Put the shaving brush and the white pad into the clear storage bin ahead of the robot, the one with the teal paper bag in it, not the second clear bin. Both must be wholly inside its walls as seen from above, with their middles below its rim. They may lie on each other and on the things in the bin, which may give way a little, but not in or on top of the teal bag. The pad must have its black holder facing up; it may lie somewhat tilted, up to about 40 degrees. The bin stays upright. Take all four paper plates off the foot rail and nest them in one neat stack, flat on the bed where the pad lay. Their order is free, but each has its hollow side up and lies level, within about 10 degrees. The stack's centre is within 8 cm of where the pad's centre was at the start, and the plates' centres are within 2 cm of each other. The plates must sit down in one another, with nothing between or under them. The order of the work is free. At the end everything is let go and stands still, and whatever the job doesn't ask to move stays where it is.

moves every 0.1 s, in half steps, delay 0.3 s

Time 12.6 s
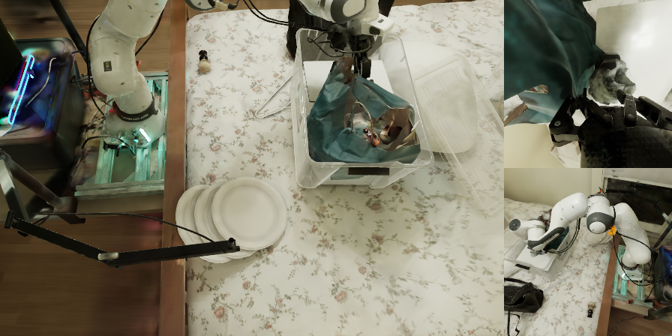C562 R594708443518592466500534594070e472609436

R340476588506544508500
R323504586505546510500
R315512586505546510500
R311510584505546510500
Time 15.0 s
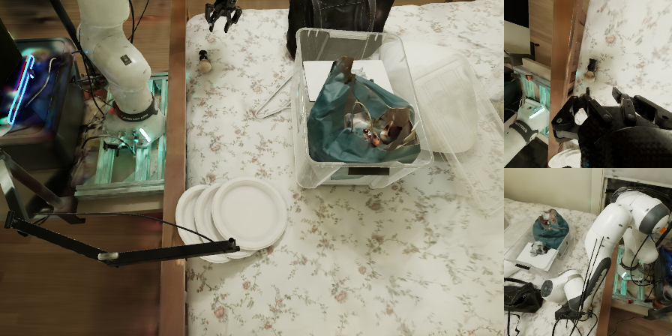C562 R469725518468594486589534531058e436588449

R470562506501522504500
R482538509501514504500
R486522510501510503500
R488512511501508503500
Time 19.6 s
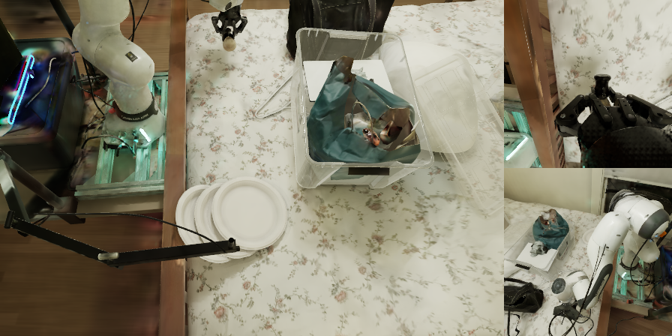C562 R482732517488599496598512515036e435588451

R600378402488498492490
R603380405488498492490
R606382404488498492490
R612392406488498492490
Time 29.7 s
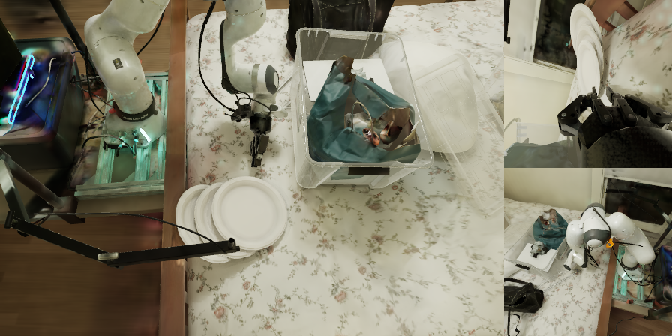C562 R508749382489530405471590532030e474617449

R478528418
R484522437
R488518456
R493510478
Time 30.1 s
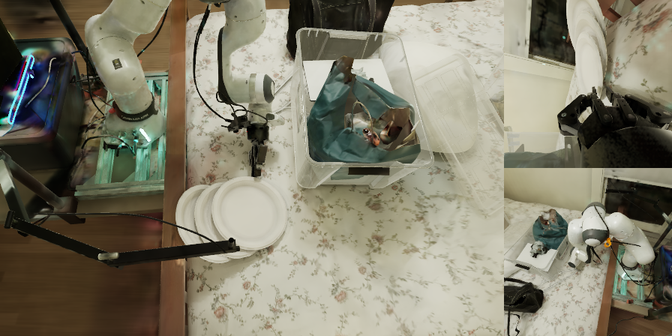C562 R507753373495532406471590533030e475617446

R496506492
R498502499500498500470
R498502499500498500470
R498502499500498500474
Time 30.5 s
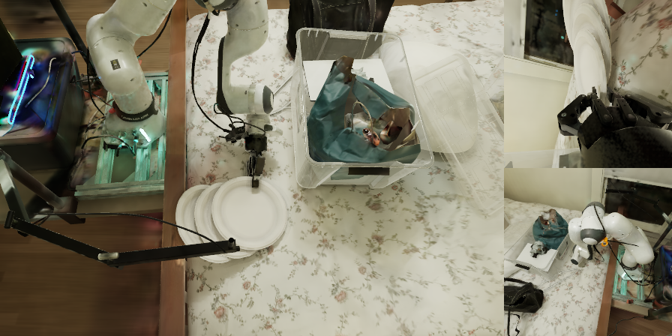C562 R506755365494533406471590533030e478619444

R498502499503500499483
R500488500501500498489
R504474499500500500489
R513440505500500500489
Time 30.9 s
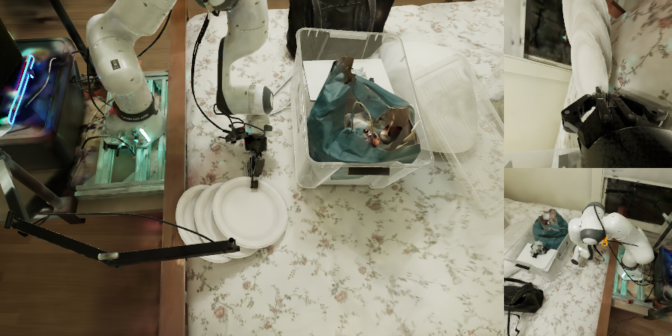C562 R506755365495533406471590533011e478619444

R522408510
R518390545503496499490
R507384577504494499490
R489392621507490498490
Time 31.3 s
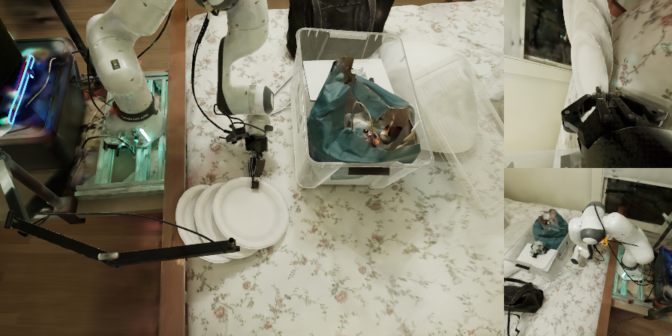C562 R507754365495533406472590533011e477618443

R474404652508488496490
R462418669508488496490
R459428672508490496490
R457442669508490494490
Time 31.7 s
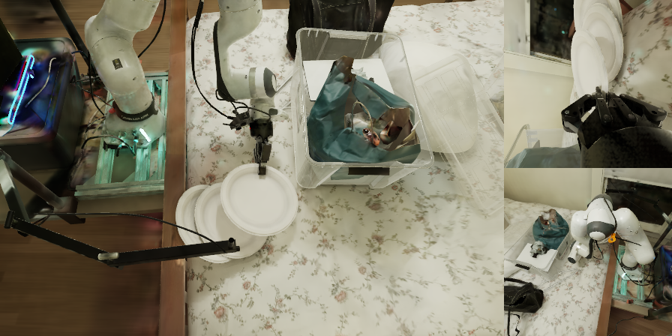C562 R512742375501536407474590535011e468607444

R461452664508490494490
R462466663509492493490
R463474661507492492490
R466482662507492492490
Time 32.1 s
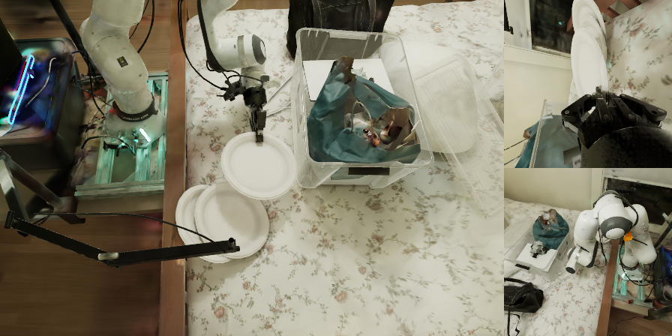C562 R510735402511541409474589537011e457598448

R470484663505492491490
R474486665505492491490
R476490665505492491490
R478494666505492491490
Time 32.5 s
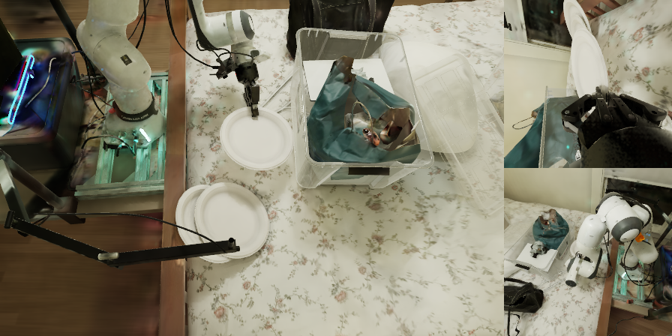C562 R507734427520546413476588541011e450596453

R478498666503494492490
R478502666503494492490
R477504668503494492490
R477506668503494492490
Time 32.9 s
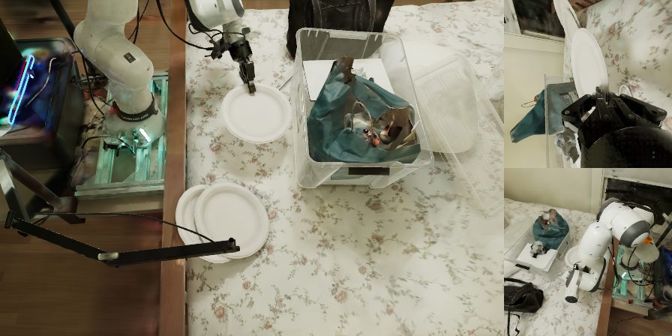C562 R505733453530550419477587545011e445597460

R477508668503494492490
R475514667503496492490
R475520667502496494490
R474532665
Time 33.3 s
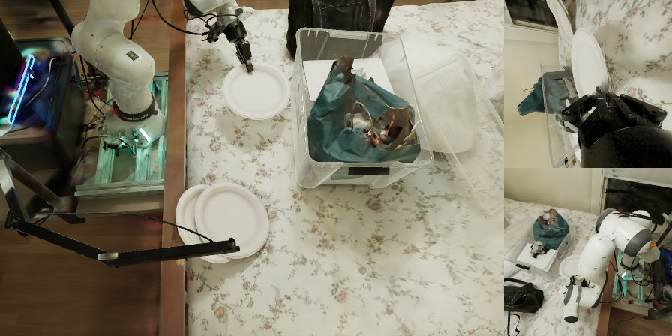C562 R503733479539552424479585547011e443602468

R475542663498502499490
R477554651496504501490
R476562640495506502490
R478558617492508504490
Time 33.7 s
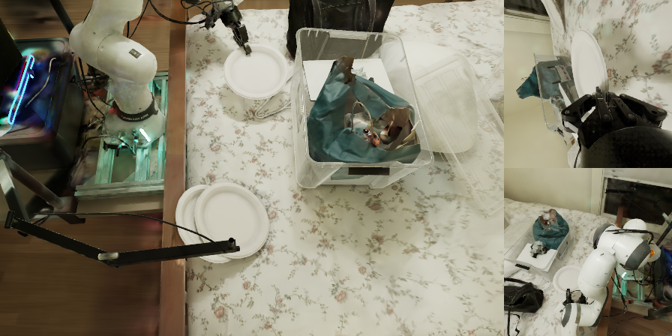C562 R501736504546553429480584550011e441610478

R479552601492508506490
R482536574491508507490
R483524553493506508490
R484510533493506508490
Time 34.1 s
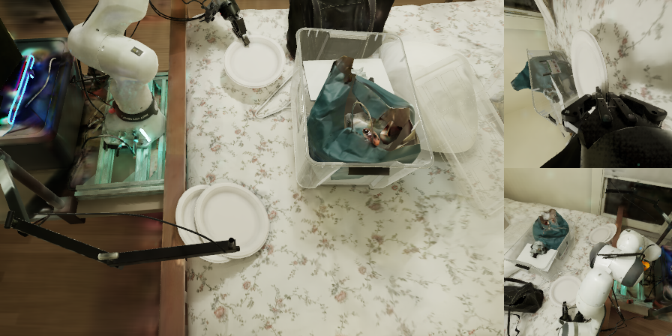C562 R500744524548553430482584551011e441625488

R483500517495506509490
R482492509495506509490
R480490503494506511490
R480488502494504511490
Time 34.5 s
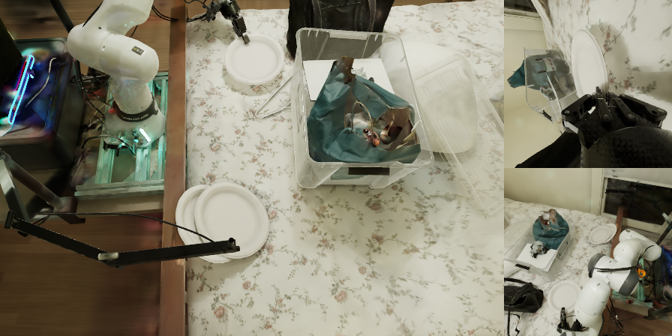C562 R500749531548552429483585550011e440636493

R478490501492504510490
R482492502495502507490
R488496504
R493498502
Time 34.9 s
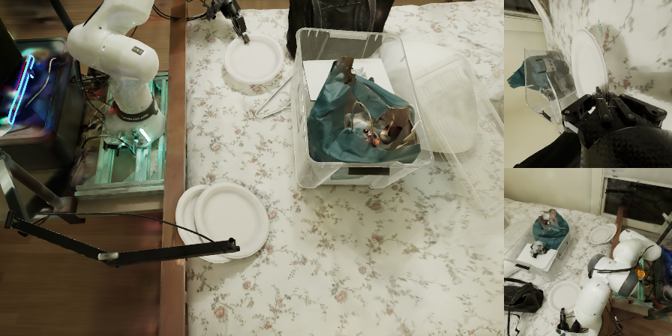C562 R499749532546552428482585550011e440637493

hold
hold
R503500497
hold
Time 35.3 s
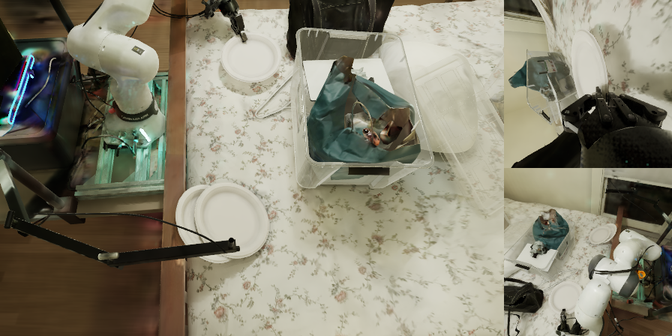C562 R497748533544552427480585549011e440637494

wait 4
R501514498
R501526496
R504548495503502499490
R506566496
R504566501
R502558505505502498490
R503540510505502498490
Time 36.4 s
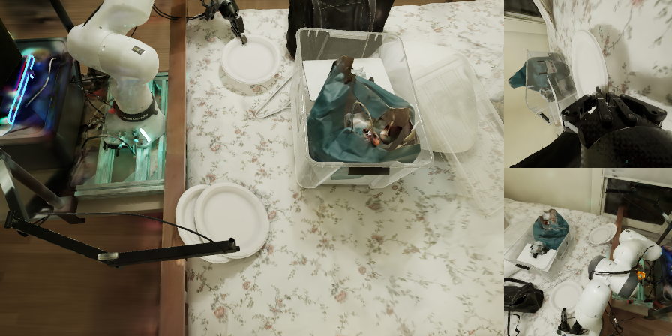C562 R497750531544551426480586548011e440639494

R502524511507502498490
R502512511507502498514
R502508511505500498509
R501506509505500498509
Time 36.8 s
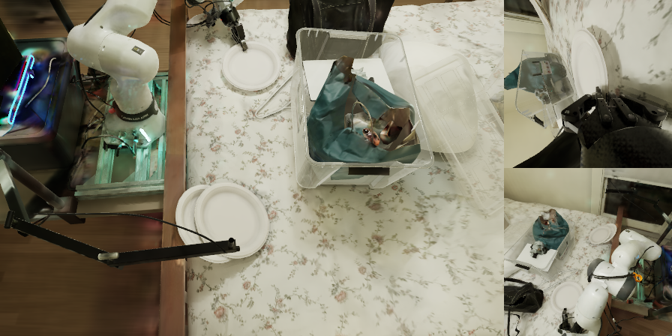C562 R498758530543551426480586547011e441644495

R502506507
R494504517509502499500
R486502527512502502500
R474496544516500508500
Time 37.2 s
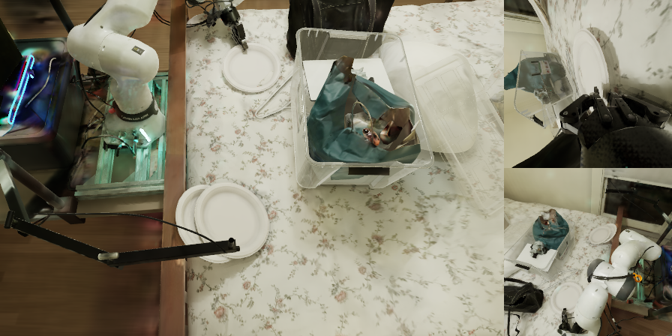C562 R498758531543552426480585548020e441644495

R464490555519500511500
R462464553515500512510
R468440542511502512510
R479402524504502512507
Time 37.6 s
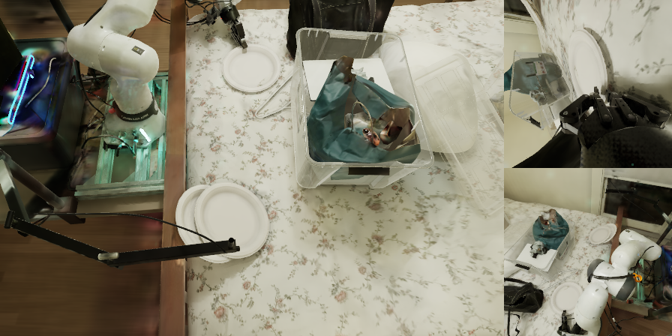C562 R496759535542557429479582553020e440644495

R487374506496502511500
R490366475490502511500
R490374450487502512500
R487408404487502512500
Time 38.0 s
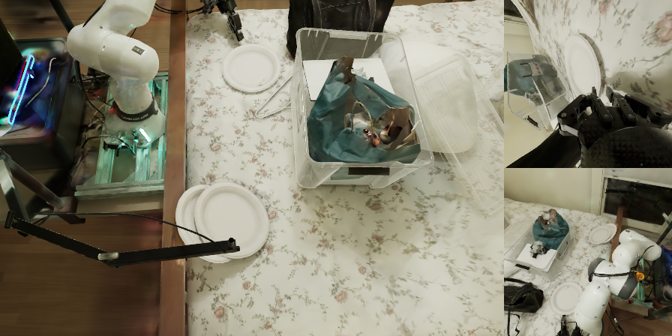C562 R493753542539563433477577559030e440640494

R485438361487502512500
R484462323485502512500
R482474303487500512500
R479480293490500511500
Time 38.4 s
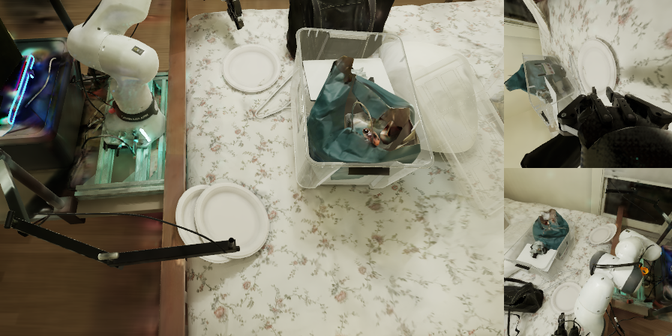C562 R493737539535562430475579556030e439630491

R478478291492500510500
R478476291493498508500
R477474293493498508500
R481474296494496506500
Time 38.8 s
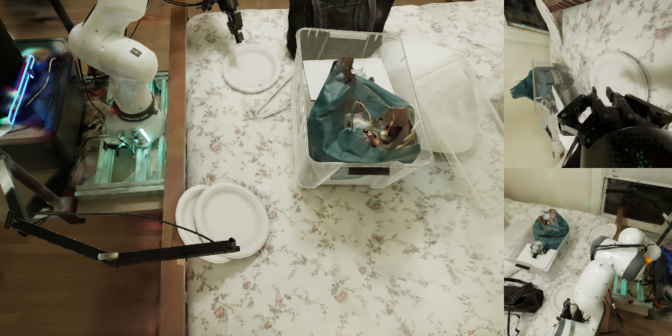C562 R493736514530558424472582551030e442617482

R484474297494496506500
R486478300494496506500
R485482302494494506500
R486488304494494506500
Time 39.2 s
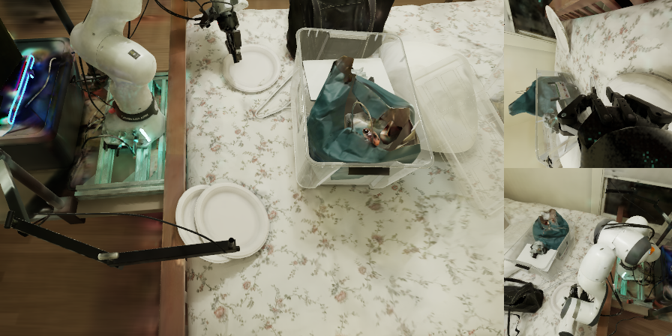C562 R491735487525555420470583548030e442605472

R485492306494494506500
R485498308494494506500
R486502311494496506500
R485510314494496506500
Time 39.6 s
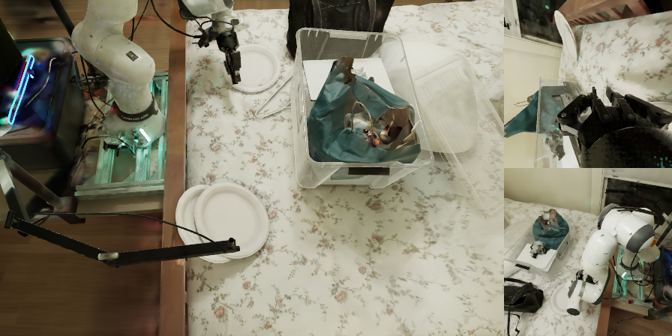C562 R490734459521551417468584544030e442597462

R484514316495496507500
R483520318495496507500
R483522320495498509500
R481524324495498509500
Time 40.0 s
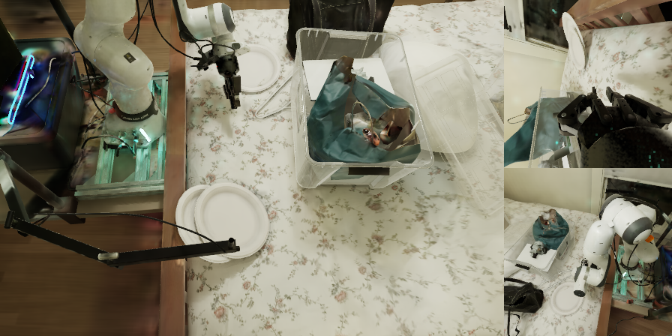C562 R490736431519547414465585539030e445594455

R483528326495498509500
R483536337495498509500
R483544348495498507500
R486550378496498505500
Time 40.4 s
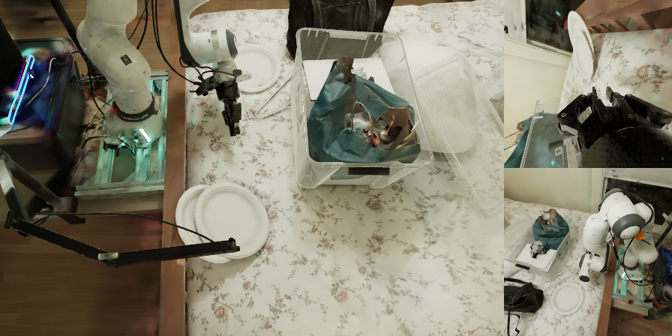C562 R490739404517544412463586536030e450594449

R490556403
R494550439
R499546460501496504500
R500534481503494503500
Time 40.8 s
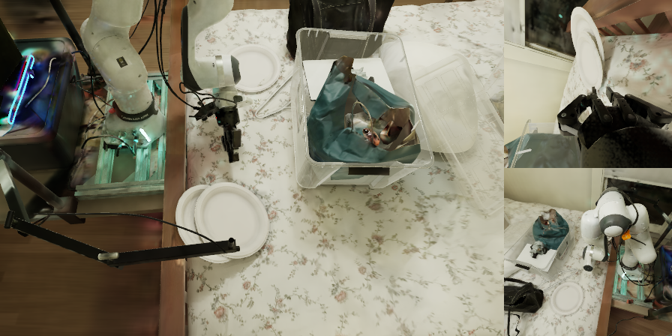C562 R489743382514541410462586534030e458598445

R499524491503494503500
R495516496503496503500
R492512497
R492512499
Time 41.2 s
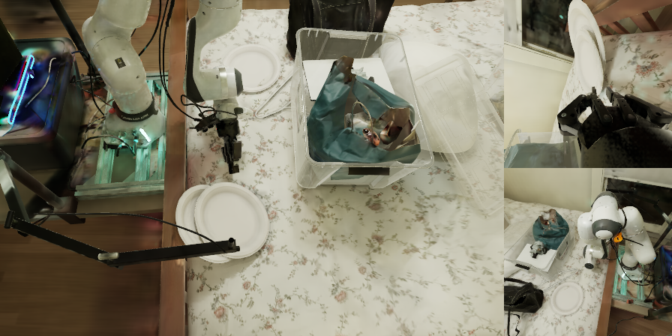C562 R490747375514540410461586533030e464603445

R490512499
R491510497
R490506499
R492502499
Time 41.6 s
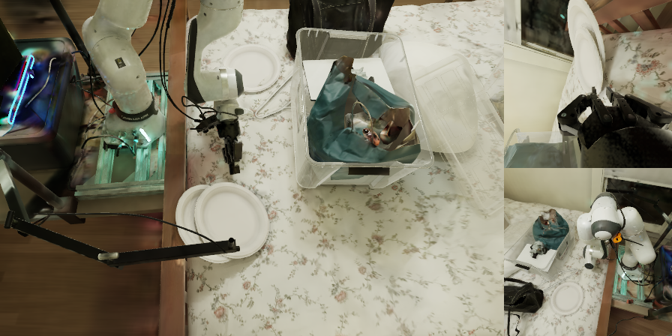C562 R490748375514541410461586533030e465604445

R495500502
R498500506
R499498504
hold
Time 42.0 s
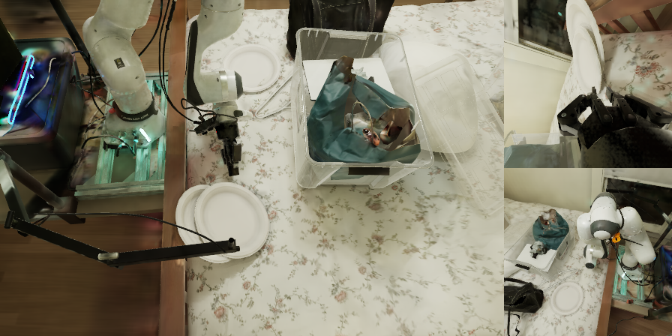C562 R489749374514542410459585533030e466605445

hold
R500496500
R502496501
R502496501
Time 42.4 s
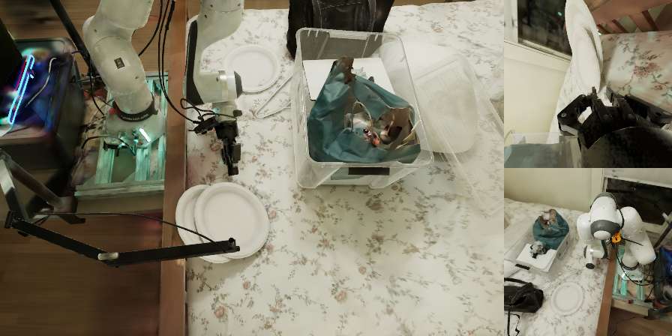C562 R489750375515542410459585533030e466605445

R502496501
R502496501
R502496501
R502496501
R500496500
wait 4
R500504487
R502510475497504501500
R506520451497506503500
R509532431497508503500
R516542419497506503500
R517552417
R515552433
